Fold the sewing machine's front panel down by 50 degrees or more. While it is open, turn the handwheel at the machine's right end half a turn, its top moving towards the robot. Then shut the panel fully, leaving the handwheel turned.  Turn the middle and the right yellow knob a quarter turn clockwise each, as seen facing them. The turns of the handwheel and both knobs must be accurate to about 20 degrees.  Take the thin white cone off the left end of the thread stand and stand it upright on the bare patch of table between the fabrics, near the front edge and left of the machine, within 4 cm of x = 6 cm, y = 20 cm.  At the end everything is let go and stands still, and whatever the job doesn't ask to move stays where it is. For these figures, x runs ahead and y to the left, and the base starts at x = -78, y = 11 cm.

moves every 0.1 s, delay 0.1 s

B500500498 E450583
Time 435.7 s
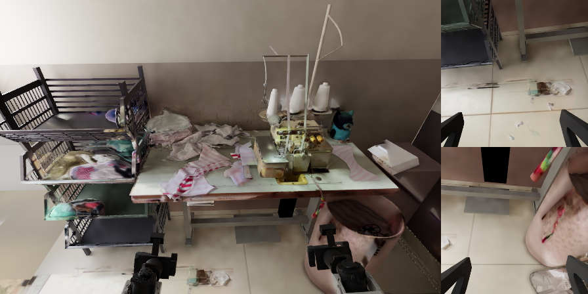C533 R594687366508559580599484501089e585661214 L448695362493563577599512499090e457661211 E499535

R497501501 L499498502 E450583
R497501500 L500499501 E473543
R497501500
R498501500
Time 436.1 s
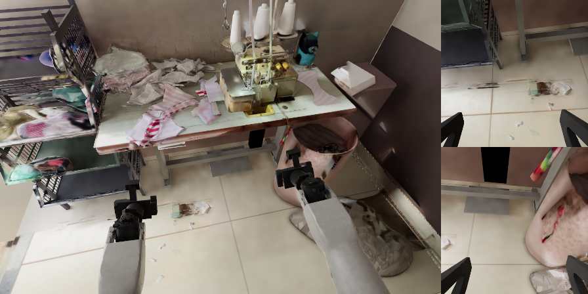C550 R567681376494559581597484518089e584654224 L424688347479563575598512517090e458655200 E490550

R495489490502495502500 L500484492504502499500
R490478479503490505500 L501468484507505498500
R491465466506486506500 L502451473511508498500
R492461459506484507500 L499445466512509498500
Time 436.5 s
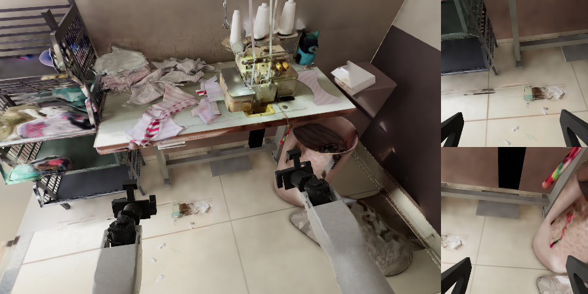C550 R563675371483556581596489527089e589654220 L426679344485558580599509513090e457654194 E490550

R494458457507483507500 L503442464512510498500
R493458457507483507500 L505443465512510498500
R492458457507483507500 L507442466513510497500
R490458456507483507500 L506442465513510497500
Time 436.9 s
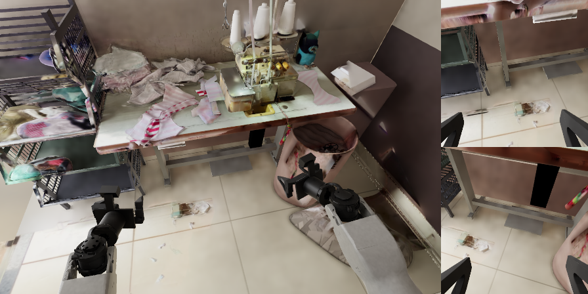C550 R559657355458545579587496549089e603650207 L426656332498543590600503500090e451651178 E490550

R491458456507483507500 L507443465512510498500
R490458456506483507500 L508443466512511498500
R492465464505486506500 L507442467512511497500
R493471471505488505500 L506442467512510497500
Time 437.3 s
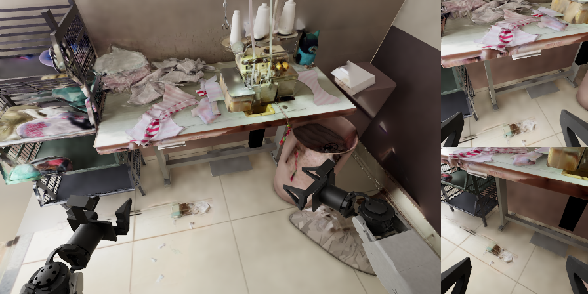C550 R555640339436532570574499568089e614644197 L429632319514526596599500486090e447646165 E490550

R495482480503492503500 L507442467513510497500
R498489488502496502500 L509442466513510497500
R498495494 L507452472510508498500
R499498498 L506461477508507499500
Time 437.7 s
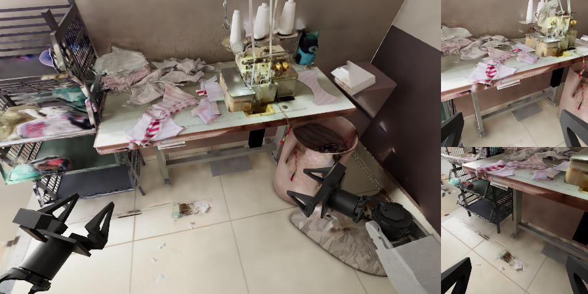C550 R553633332428526564567500574089e618642194 L431609306527508596596499473090e445642157 E490550

L505475486506505499500
L503484491504503499500
L501493496
L501497497
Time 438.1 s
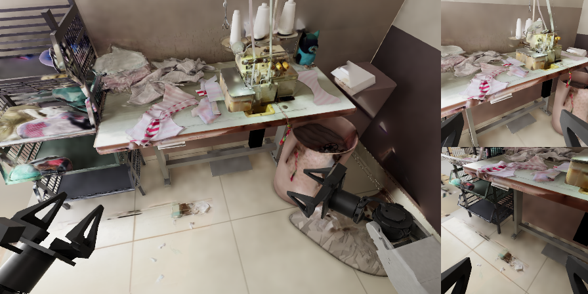C550 R553633332428526564567500575089e618641193 L432599301533501594594500467090e445641155 E490550

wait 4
B504497500
B509495501
B513492501
B516490500
B517489500
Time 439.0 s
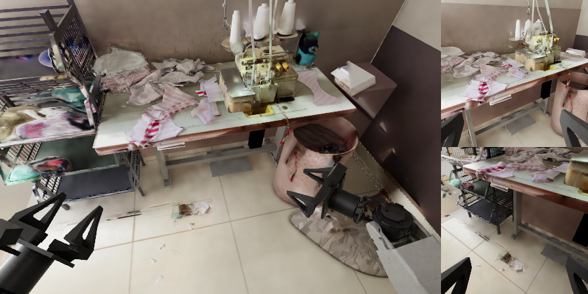C550 R553633332428526564567500575089e618641194 L432599301534500594594500466090e445641155 E490550

B517489501
B517489501
B518489500
B518489500
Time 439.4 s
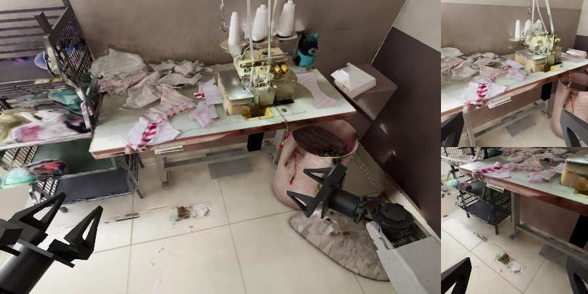C549 R548632330429526566568500573089e611640191 L428598301535500593593500465090e438640155 E490550

B518489501
B518489501
B517490500
B517490500
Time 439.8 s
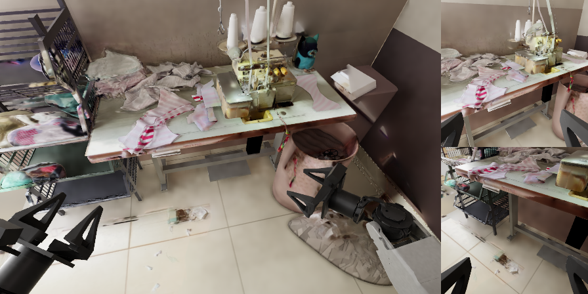C549 R551628333427526563566500575089e618636196 L431594301533500595595500467090e445636154 E490550

B517490501
B517489500
B518489500
B518489500
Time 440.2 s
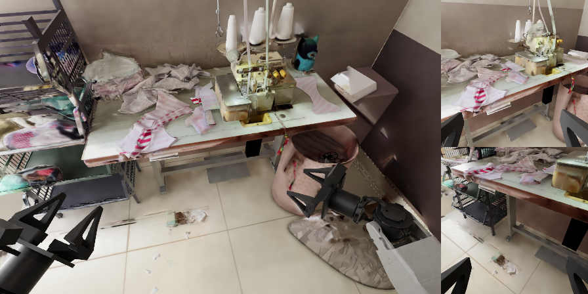C550 R553632331428526565567500574089e618640192 L433598301534500594594500466090e445640154 E490550

B518489501
B518489501
B517489501
B517489501
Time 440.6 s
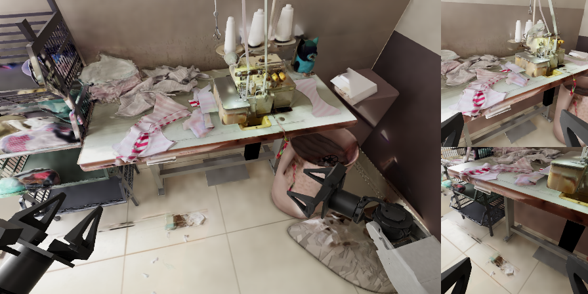C550 R551631330428526564566500575089e617640192 L431597299534500594594500466090e444639153 E490550

B517489501
B518489501
B518489501
B518489501
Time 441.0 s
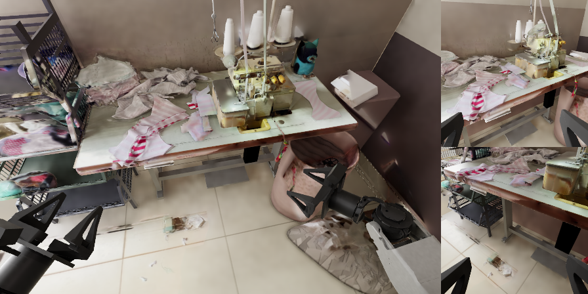C550 R551632334428526565567500574089e616641195 L431598304534500594594500466090e443641157 E490550

B518489501
B517489501
B517489500
B517489500
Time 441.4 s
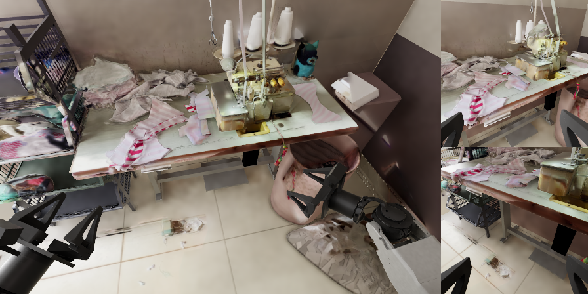C549 R552633332428526564566500575089e618641194 L432598300533500594594500467090e445641154 E490550

B517489501
B518489501
B518489501
B518489501
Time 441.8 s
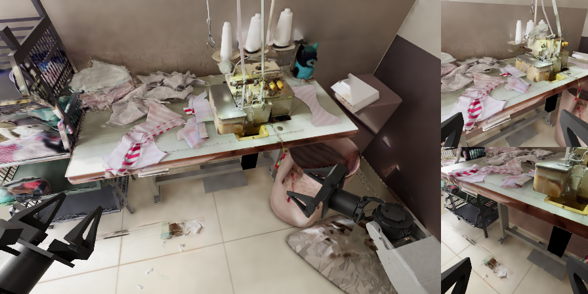C549 R551631329427526563566500575089e618639191 L431597296532500595595500468090e446639150 E490550

B518489501
B518490501
B517490501
B517490501
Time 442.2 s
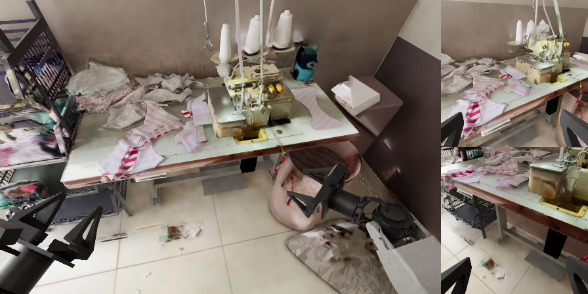C549 R552631332428526565567500574089e617640194 L432597302534500594594500466090e444639155 E490550

B517489501
B517489501
B518489501
B518489501
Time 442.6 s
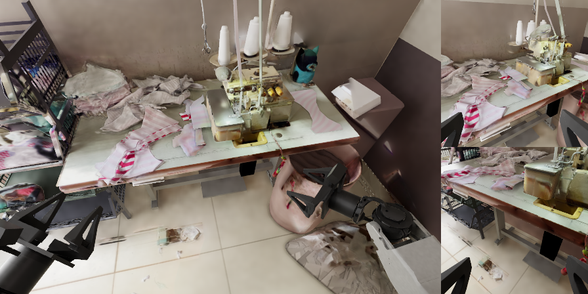C549 R552631331427526564566500575089e619640193 L432597299533500595595500467090e447639152 E490550

B518489501
B518489501
B517489501
B517489501
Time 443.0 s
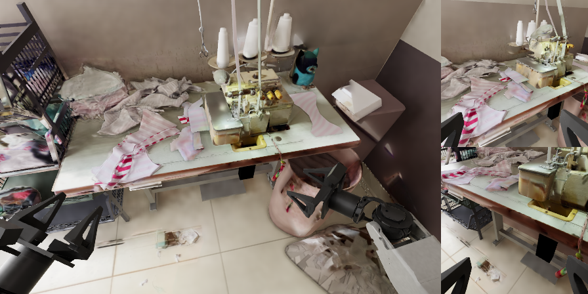C550 R551633332428526564566500575089e618641194 L431599300533500594594500467090e445641153 E490550

B517489501
B518489500
B518489500
B518489501
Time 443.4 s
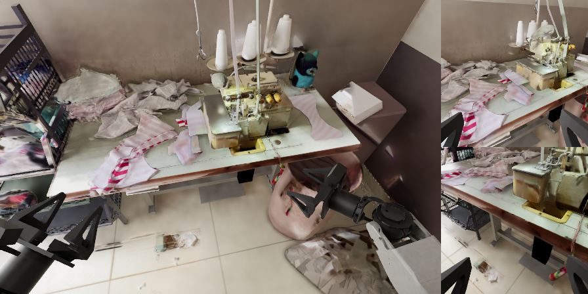C550 R551632331428526565567500574089e616640192 L431598300534500594594500466090e443640154 E490550

B518489501
B517489501
B517489501
B517489501
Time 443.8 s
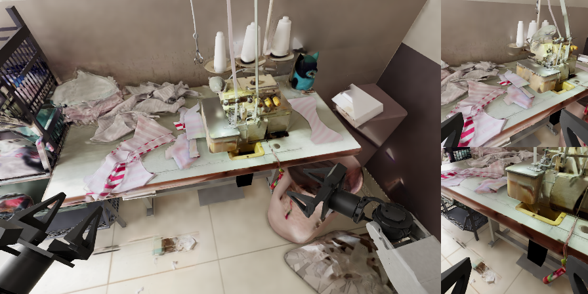C549 R551633334428526564566500575089e617641196 L431599302533500594594500467090e444641156 E490550

B517489501
B518489501
B518489501
B518489500
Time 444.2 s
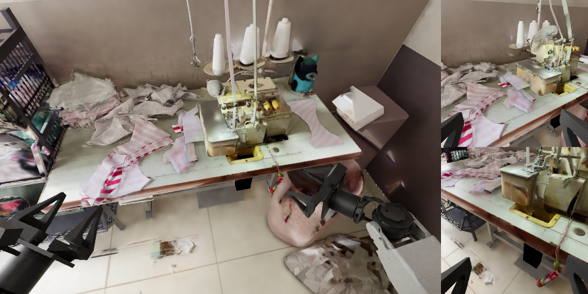C549 R550634330428526564566500575089e616642192 L430600298533500594594500467090e444642152 E490550

B518489500
B517490501
B517490501
B517490501
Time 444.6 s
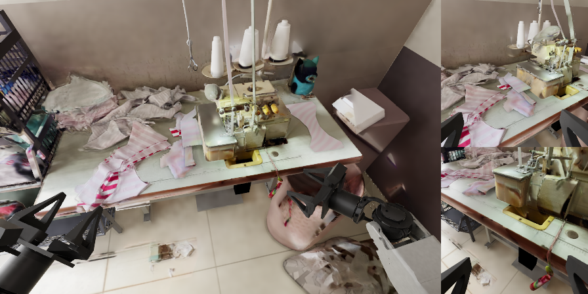C549 R552632333428526564566500575089e618641195 L432598301533500594594500467090e446640155 E490550

B517489501
B518489501
B518489501
B518489501
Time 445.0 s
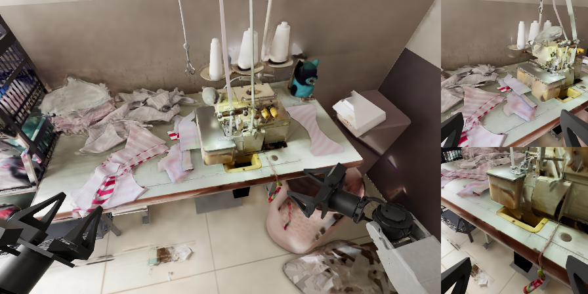C549 R551632332427526564566500575089e617640195 L431598300533500594594500467090e445640154 E490550

B518489500
B517489501
B517489501
B517489501
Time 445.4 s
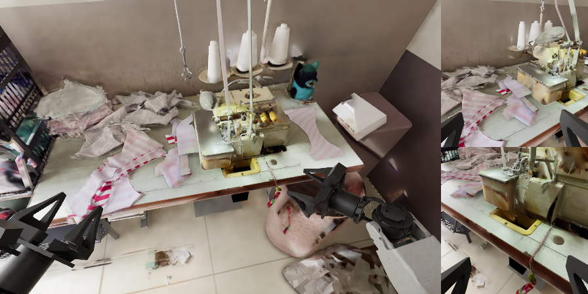C550 R552632330428526564566500575089e617640192 L431598299534500594594500466090e444640152 E490550

B518489501
B518489501
B518489500
B518489501
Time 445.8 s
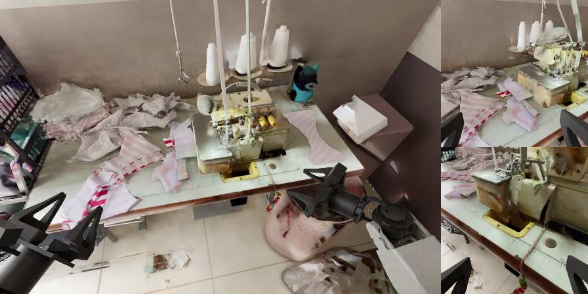C550 R550631328429526565567500574089e614640189 L430597298535500594594500465090e441639151 E490550

B517489501
B517489501
B517489501
B517489500
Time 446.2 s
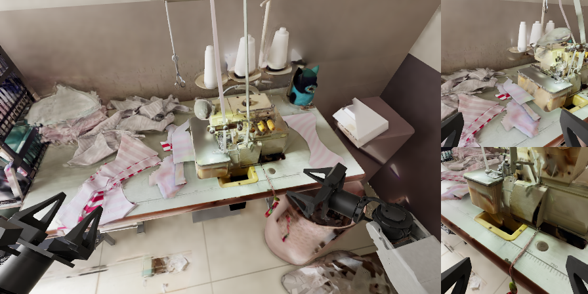C550 R552630330428526564567500575089e617639192 L432596300534500594594500466090e444638153 E490550

B518489500
B518489501
B518489501
B518489501
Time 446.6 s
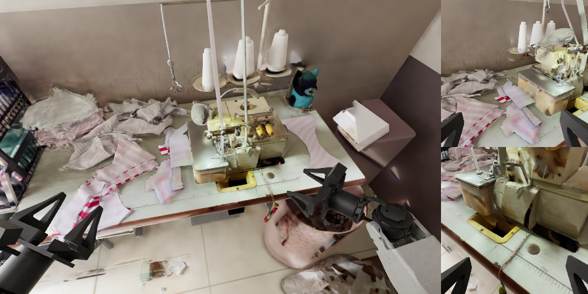C549 R553632334428526564566500575089e618640196 L432598302533500594594500467090e446640156 E490550

B517489501
B517489501
B517489501
B517490501
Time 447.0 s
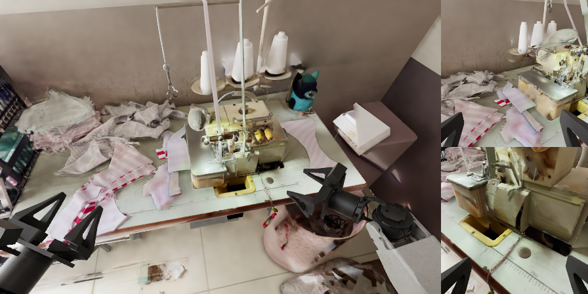C550 R551631331427526564566500575089e617640193 L431597299533500594594500467090e445639153 E490550

B518490500
B518490500
B518489501
B518489501
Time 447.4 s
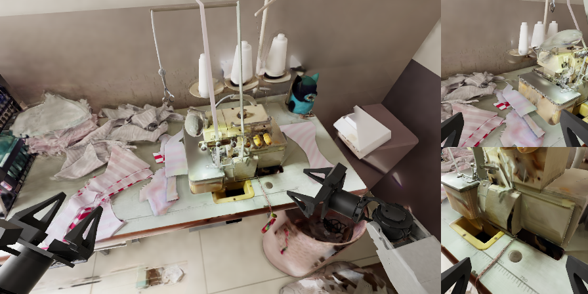C549 R556630334427526563566500575089e623639197 L436596302533500595595500467090e451638156 E490550

B517489501
B517489501
B517489501
B517489501
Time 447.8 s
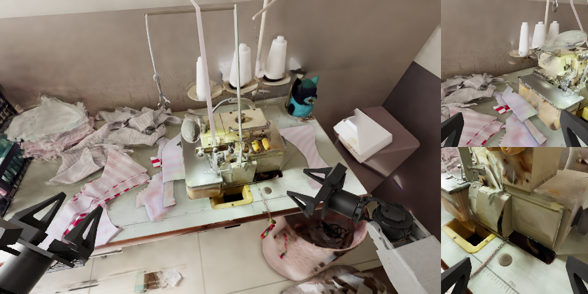C550 R557635332427526564566500575089e623643195 L437601300533500595595500467090e451643154 E490550

B518489501
B518489500
B514492500
B509494500
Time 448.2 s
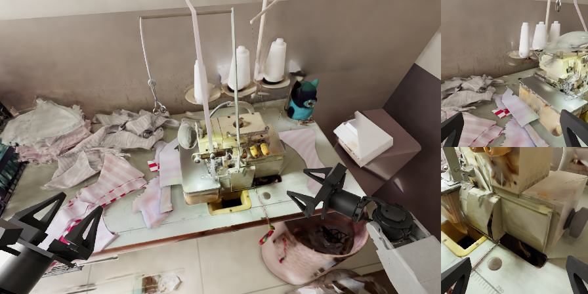C550 R552633332427526563566500576089e619641194 L433599299532500595595500468090e447641153 E490550

B505497500
hold
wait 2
R496508507
R492515514
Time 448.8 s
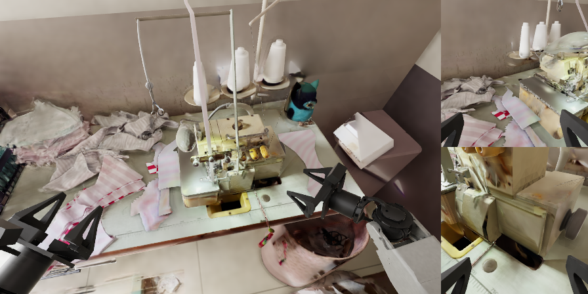C549 R553631333428526564566500575089e619640195 L433597301533500594594500467090e446639155 E490550

R488523523
R487526528
R483520523
R481512516
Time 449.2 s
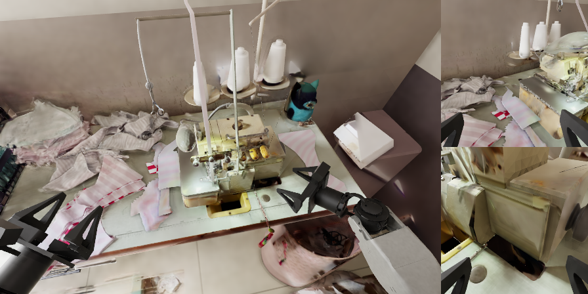C549 R548640340427526563566500575089e616642201 L433597301533500594594500467090e446639155 E490550

R483503507
R486500502
R490500500
R491499499
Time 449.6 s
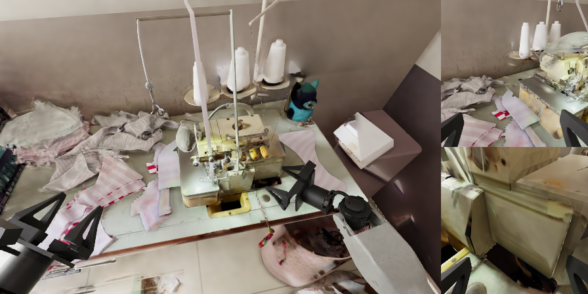C549 R542642342427525564566500575089e612645205 L433597301533500594594500467090e446639155 E490550

R492500499
R492499499
R493499498
R491499495
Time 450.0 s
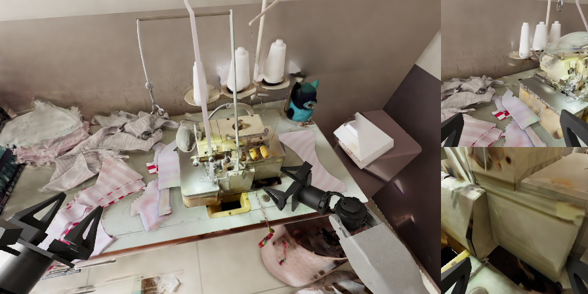C549 R540643343429526565567499574089e611645205 L433597301533500594594500467090e446639155 E490550

R492500491
R492500488
R494500485
R495500483499497501500
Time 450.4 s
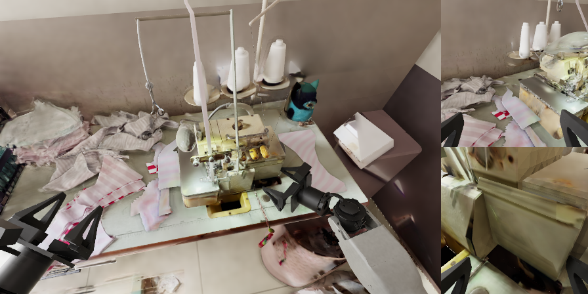C549 R540643342430526566569498573089e611645203 L433597301533500594594500467090e446639155 E490550

R503498489499497501500
R512495496499497501500
R510488504
R507484510
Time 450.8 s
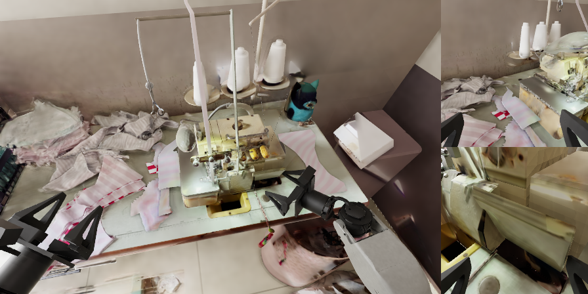C549 R542642339428526564566500575090e612644201 L433597301533500594594500467090e446639155 E490550

R495484509
R486484506
R484489494
R488492486
